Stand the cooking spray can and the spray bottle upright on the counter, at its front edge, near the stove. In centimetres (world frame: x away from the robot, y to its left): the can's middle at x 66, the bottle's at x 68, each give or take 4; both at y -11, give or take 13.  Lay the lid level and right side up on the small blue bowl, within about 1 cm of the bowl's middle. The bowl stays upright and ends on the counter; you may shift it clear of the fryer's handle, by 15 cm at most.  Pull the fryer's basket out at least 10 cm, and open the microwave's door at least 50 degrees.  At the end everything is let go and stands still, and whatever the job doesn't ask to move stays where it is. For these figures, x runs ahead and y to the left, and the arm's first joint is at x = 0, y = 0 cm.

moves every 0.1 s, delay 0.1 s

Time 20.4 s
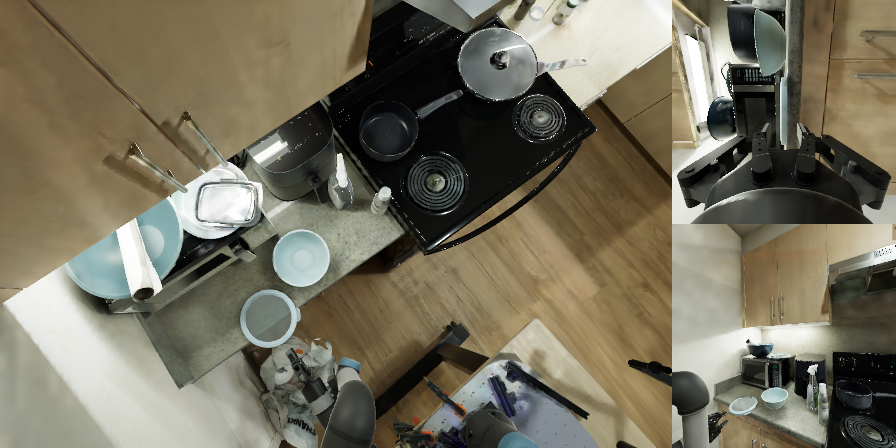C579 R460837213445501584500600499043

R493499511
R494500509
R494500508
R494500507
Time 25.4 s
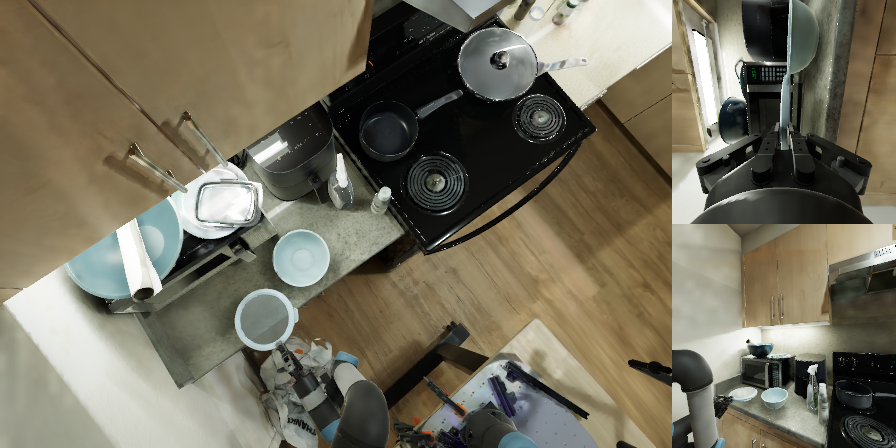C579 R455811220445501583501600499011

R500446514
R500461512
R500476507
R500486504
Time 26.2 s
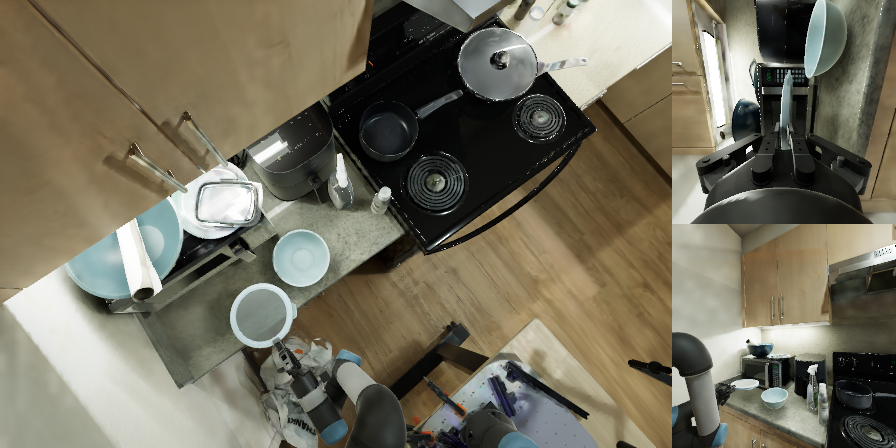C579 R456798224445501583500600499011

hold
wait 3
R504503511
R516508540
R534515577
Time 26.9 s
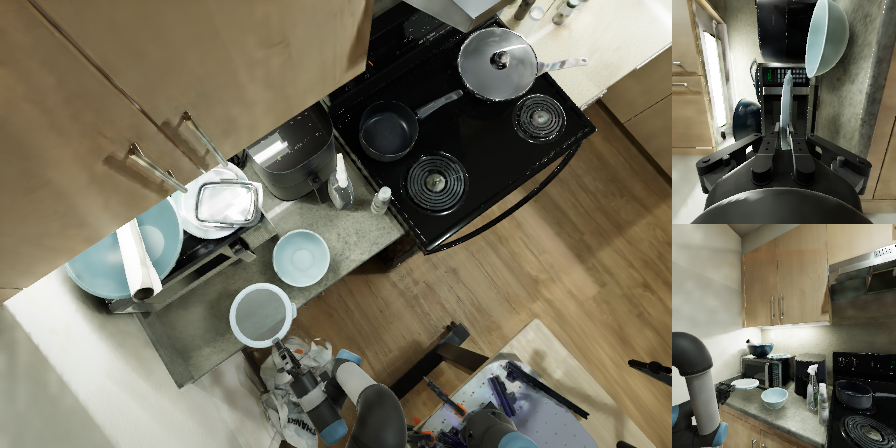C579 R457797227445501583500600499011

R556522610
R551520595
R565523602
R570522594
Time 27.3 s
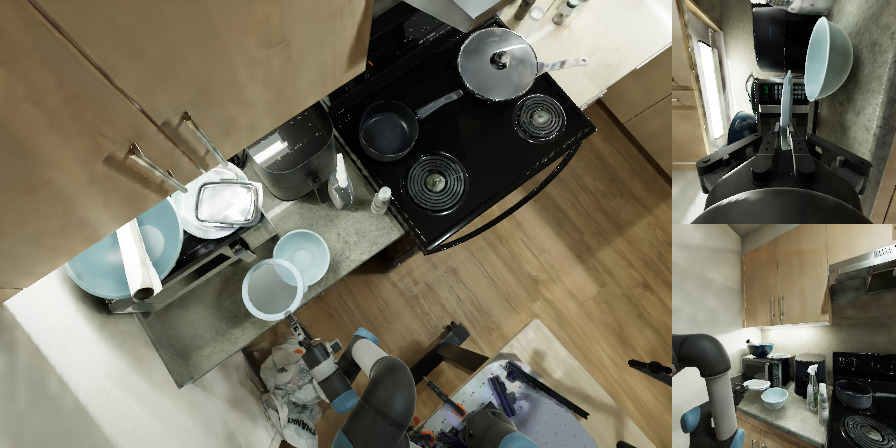C579 R467801248445500583500600499011

R565520579
R550516556
R533512533
R518509516
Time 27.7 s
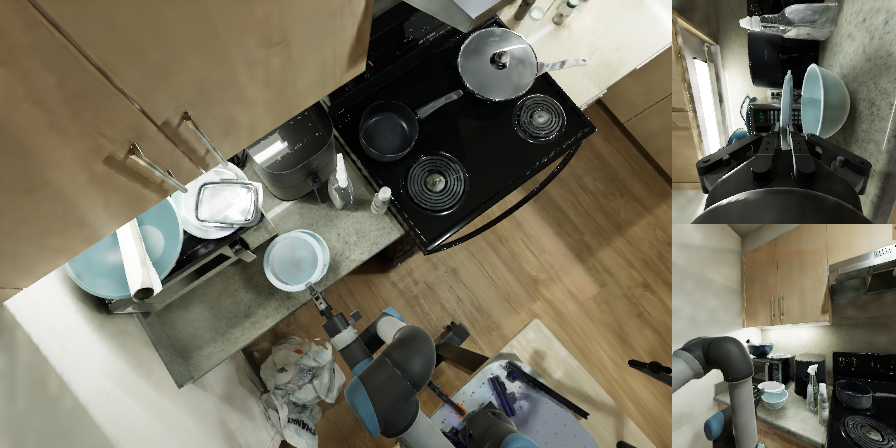C579 R482804267445500583500600500011

R509507507
R504505502
R501503499
R498501497
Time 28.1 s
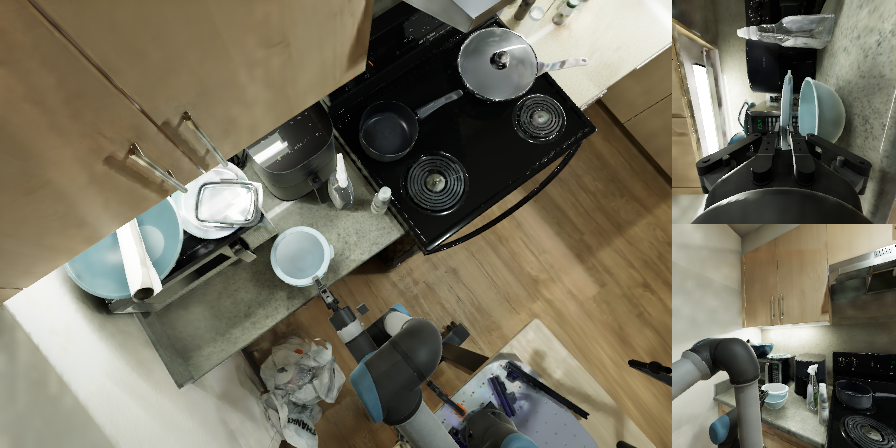C579 R484806269445501583500600499011

R497500497
R497499497
R497499498
R498499499
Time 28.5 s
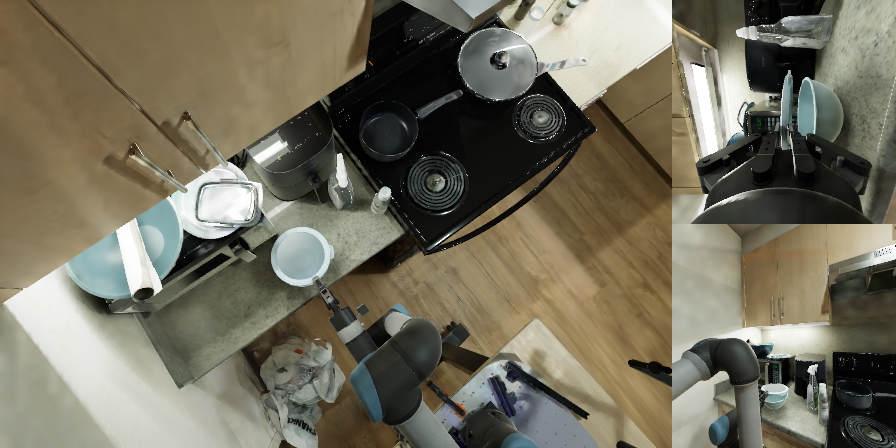C579 R484806268445501583500600499011

R498499500
R499499500
hold
hold
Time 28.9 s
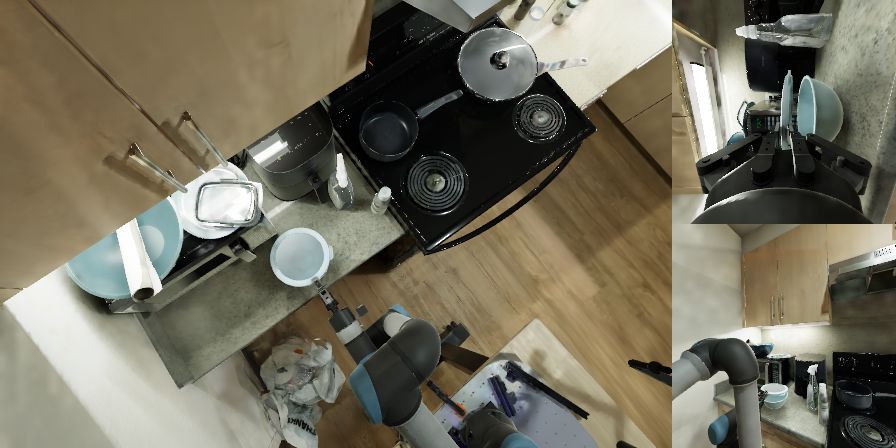C579 R483806268445501584500600499011

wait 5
R500501501
R500502501
R500504500
R500506500
R501507500
R501508500
R501508499
R500507499
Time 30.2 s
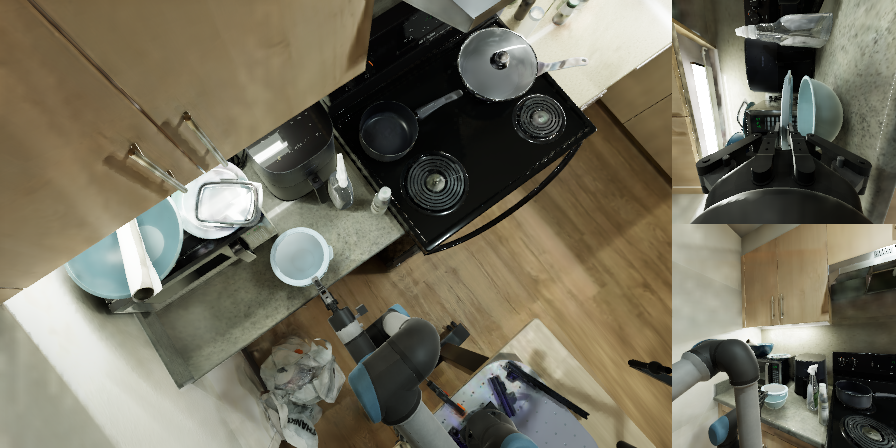C579 R483807268445501584500600499011

R500507499
R500507499
R500507499
R500507499
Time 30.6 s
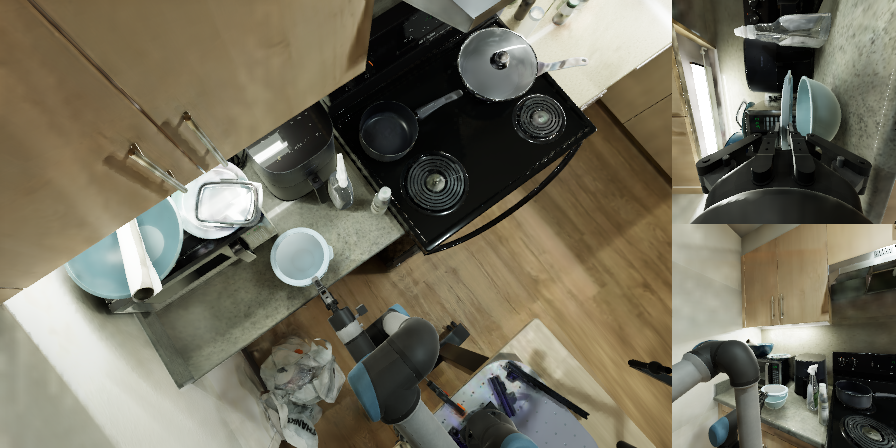C579 R483808268445500584500600499011

R500507499
R500508499
R500508499
R500508499
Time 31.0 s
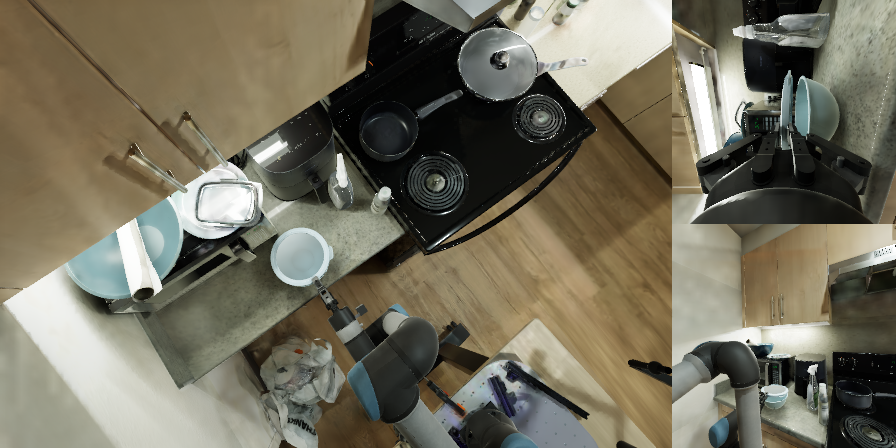C579 R483809268445500584500600499011

R500507499
R500505499
R501504499
R501504499
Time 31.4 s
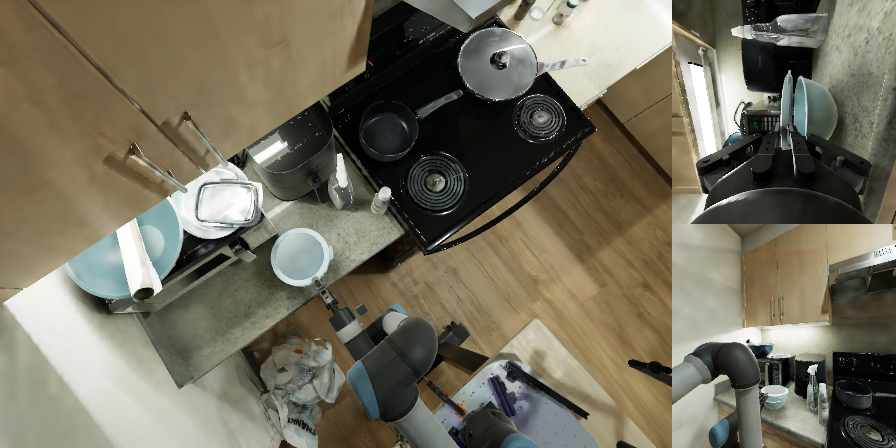C579 R483810268445501584500600499011

R500503499
R500503499
hold
hold
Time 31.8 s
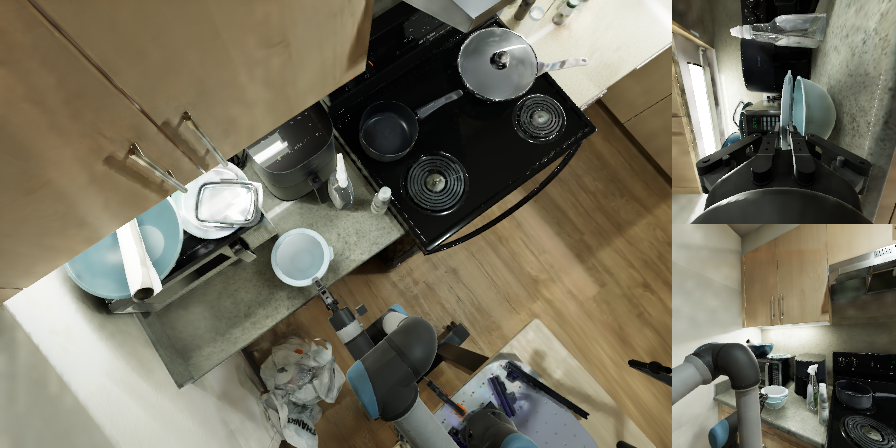C579 R483811268445501584500600499011

hold
hold
hold
R500496500500500500514
R500493501500500500513
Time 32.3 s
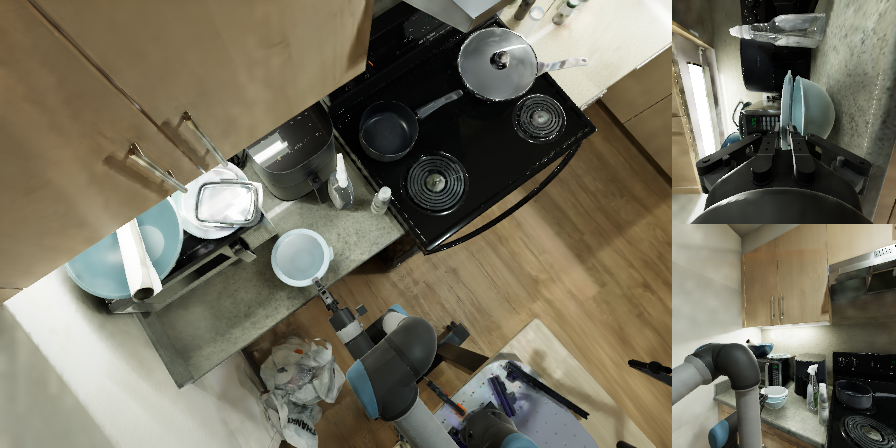C579 R483811268445501583500600499011

R499491502494500496523
R498490503488500492523
R497491505482500488526
R497492505478500485515
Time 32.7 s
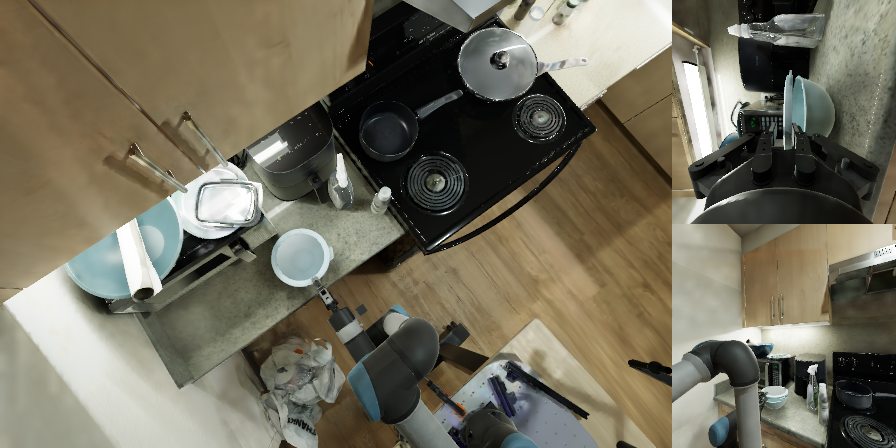C579 R483810268445508583504600493030

R497495505476500484510
R498498504475500483506
R499500504475500483500
R499502503475501483500
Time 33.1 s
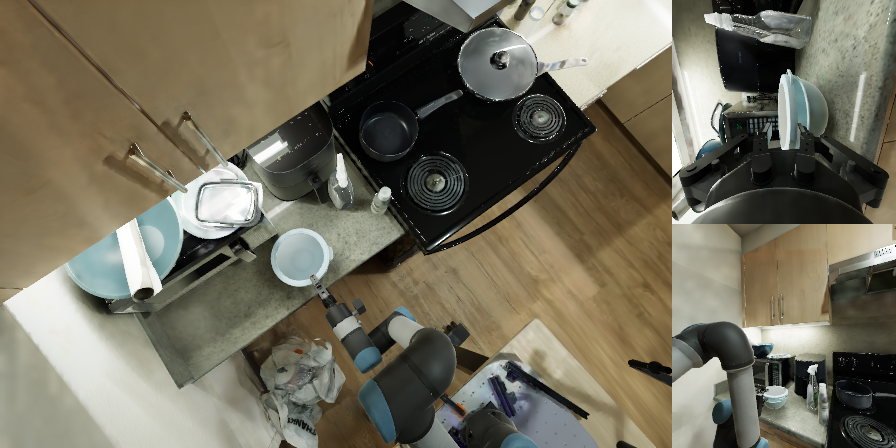C579 R482809270448532579517595473040

R504501497481501487500
R508500491487501491500
R511499486492500495500
R511498487496500498500
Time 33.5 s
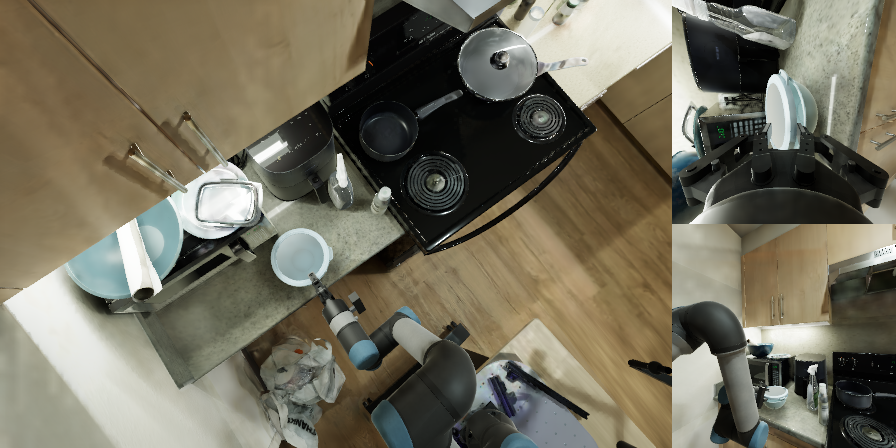C579 R483810269452549573527587459040

R513491484
R515485482
R520476485502497493500
R524470488506494486500
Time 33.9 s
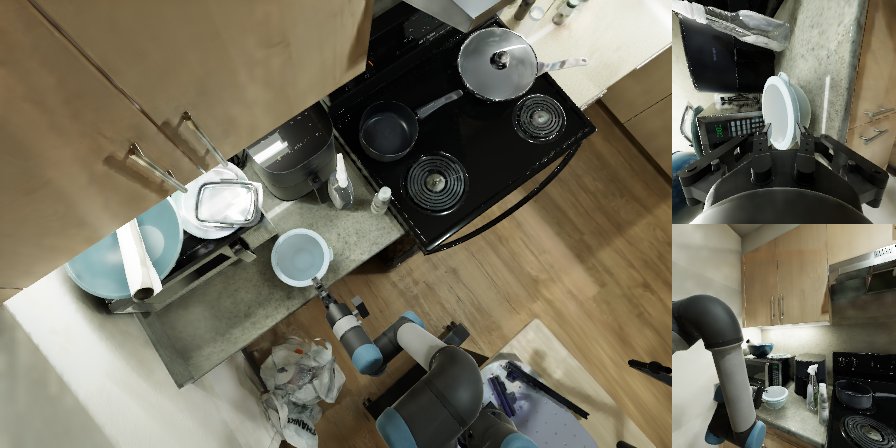C579 R486808265453550572528586458040

R526467499508491480540
R527466510510488475540
R521474512508491480540
R515482510506493486540
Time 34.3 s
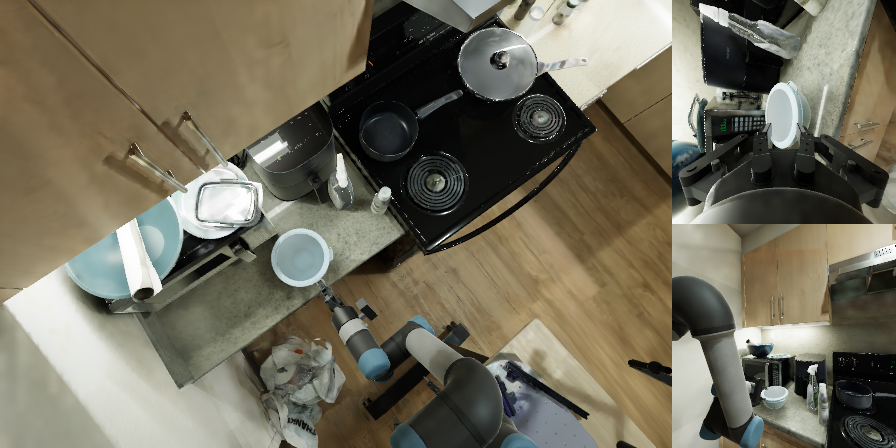C579 R492800265456554572547582467056

R509489507503496492536
R506493503502498496522
R503496502501499498509
R502497501500500499505
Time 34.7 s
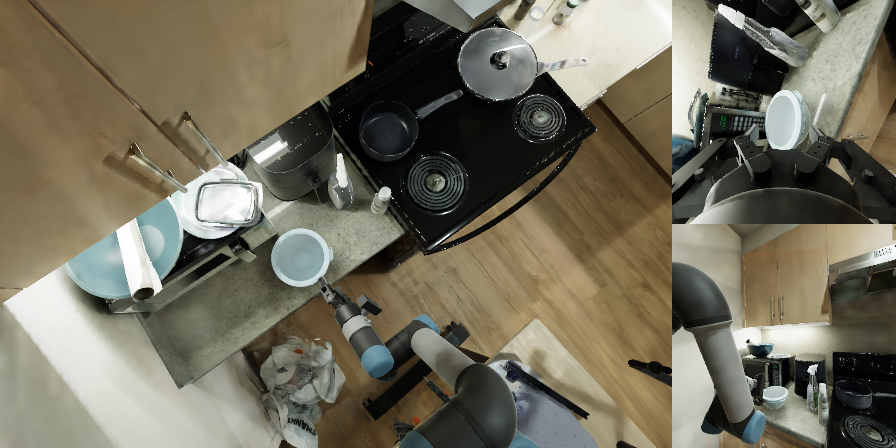C579 R493799266457554572552580470083

R502498501
hold
hold
hold
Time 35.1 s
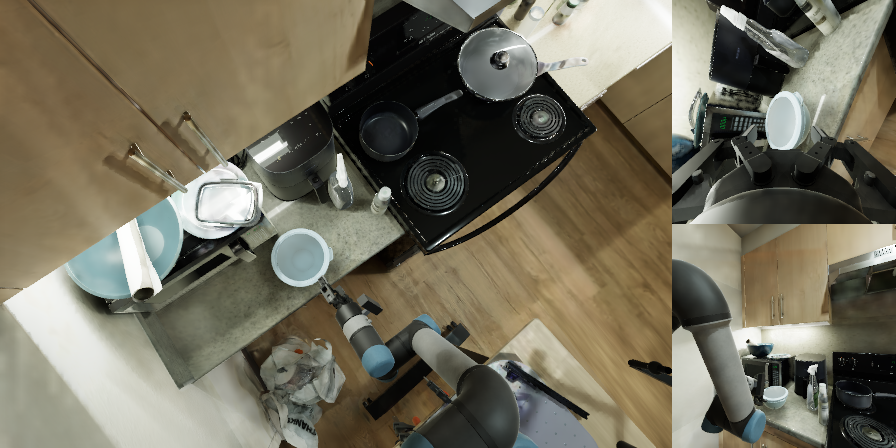C579 R494798266457555572552580470085

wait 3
R500501501501499499500
R502501505502499497500
R506501513504497494500
R512502522505496490500
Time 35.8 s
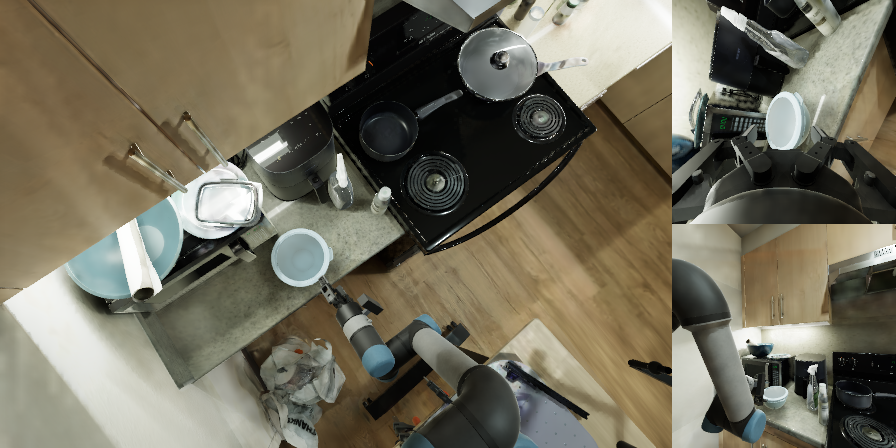C579 R494798267458555572553580471085

R518503532507494486500
R524505540509492482500
R529506548511490478500
R535506554512489475500
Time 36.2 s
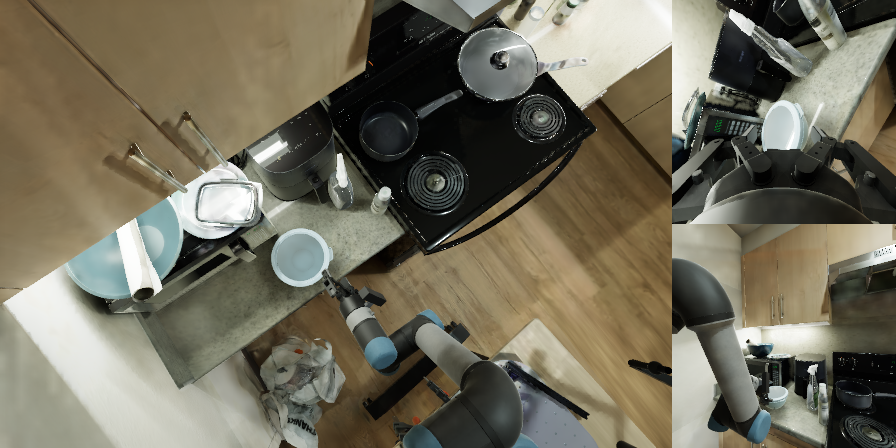C579 R499798274460555574564574479085

R540506559513488472500
R545507562513487470500
R549507564513486469500
R553507565513486468500
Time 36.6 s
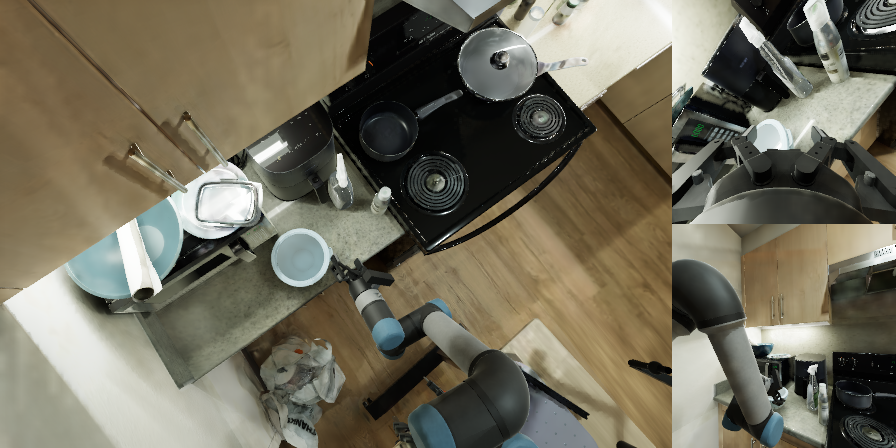C579 R508799288466555576581559494085

R556507564512486467500
R557507562512486467500
R558507559511486468500
R556507554509487470500
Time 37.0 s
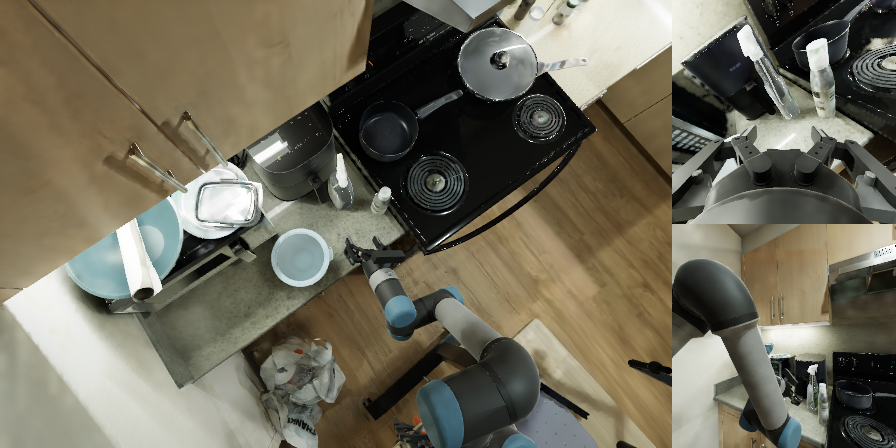C579 R522800303472556578593535509085

R554506549508488472500
R549506543507489475500
R543505536506490478500
R536505529504492482500
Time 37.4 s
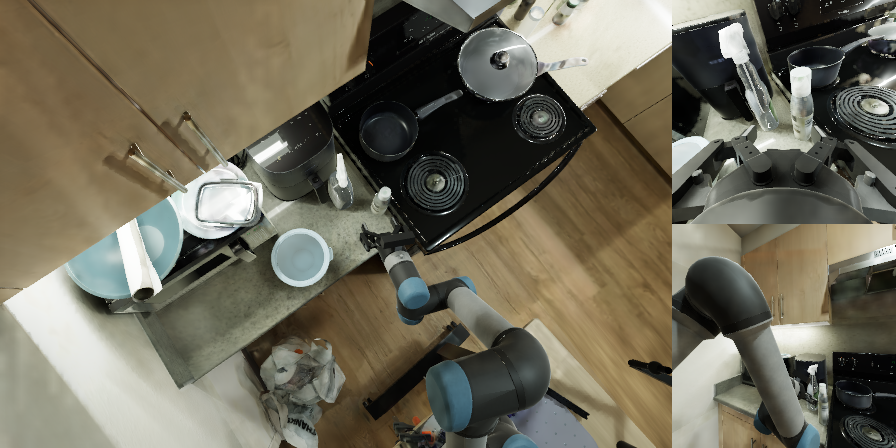C579 R534801315477556579597512520085

R526504521503494487500
R517504514501496492500
R510503508501498495500
R505503504
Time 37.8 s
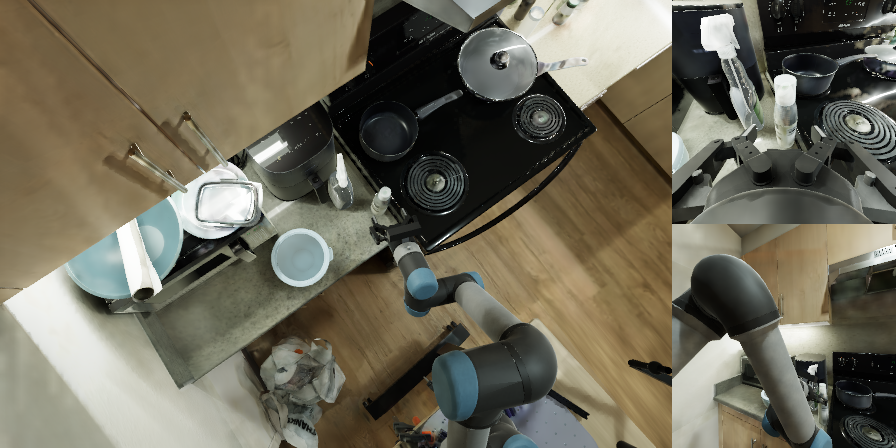C579 R540801319479557580597501525085

R502503502
R501503501
R501502501
R501502501
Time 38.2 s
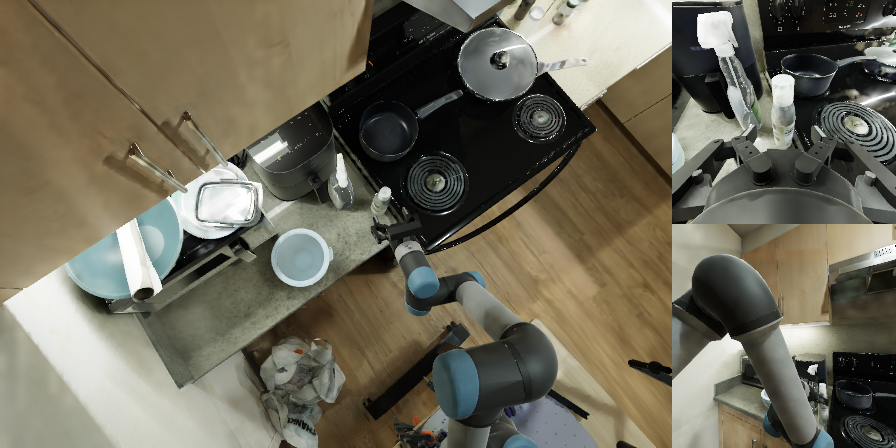C579 R541801320479557580597500525085

hold
hold
hold
hold
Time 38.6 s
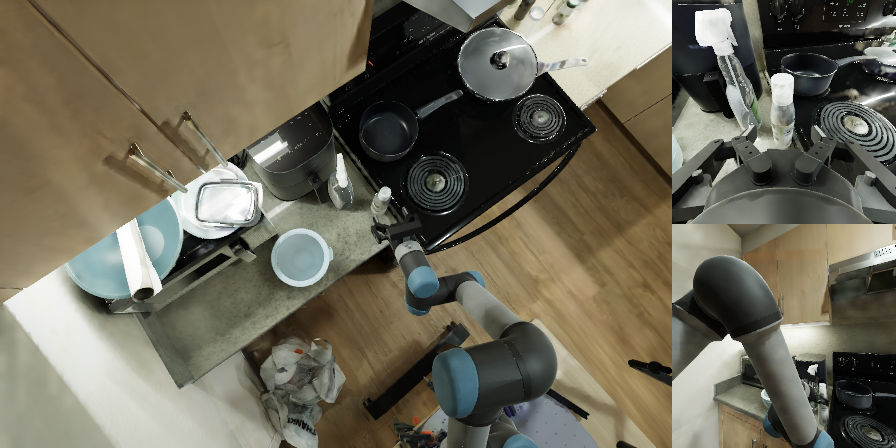C579 R541802320479557580597500525085

hold
R498503504
R496507509
R495510513
R494513516
R493514517
R492515517
